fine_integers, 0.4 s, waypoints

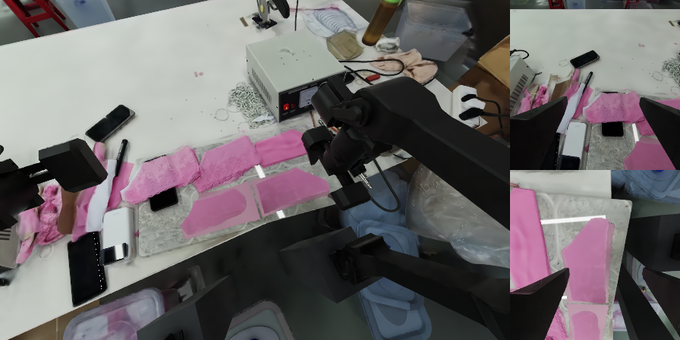R 204 -237 123, -1 0 -100, -100 6 1, 86. L 352 226 285, 76 -1 -65, -2 -100 0, 86. Camera 110 -17 548, 38 -16 -91, -39 -92 0
20422,-23728,12293,21456,-22812,-136,8600,35170,22583,28457,28423,-201,13147,8594

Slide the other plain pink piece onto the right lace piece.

20809,-26193,14559,21264,-22897,-148,8583,35166,22584,28451,28438,-196,13133,8600
